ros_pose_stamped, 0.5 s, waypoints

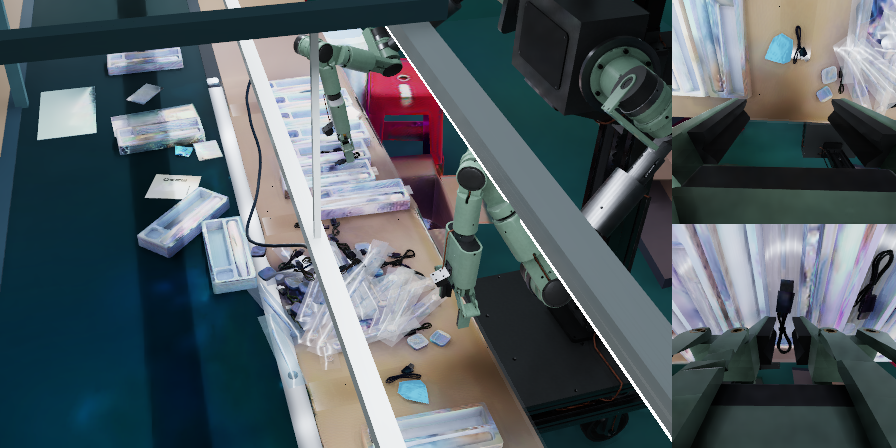R 478 -363 76, -21 1 -98, -7 -100 0, 17. L 501 446 200, 1 -1 -100, 1 -100 1, 75. Base. Head -15 54. Camera 1072 1570 1363, -22 -77 -61, -96 28 0
right_pose: {position: {x: 0.4780, y: -0.3635, z: 0.0762}, orientation: {x: -0.994, y: 0.037, z: 0.107, w: 0.002}}
right_gripper: {position: 0.0168}
left_pose: {position: {x: 0.5012, y: 0.4457, z: 0.1995}, orientation: {x: 1.000, y: 0.004, z: 0.007, w: 0.006}}
left_gripper: {position: 0.0754}
base: {forward: 0.0000, left: 0.0000, turn_left: 0.000}
head: {pan: -0.261, tilt: 0.941}

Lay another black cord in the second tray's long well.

right_pose: {position: {x: 0.4779, y: -0.3626, z: 0.0537}, orientation: {x: -0.994, y: 0.037, z: 0.107, w: 0.002}}
right_gripper: {position: 0.0000}
left_pose: {position: {x: 0.5010, y: 0.4454, z: 0.1994}, orientation: {x: 1.000, y: 0.005, z: 0.007, w: 0.005}}
head: {pan: -0.260, tilt: 0.938}
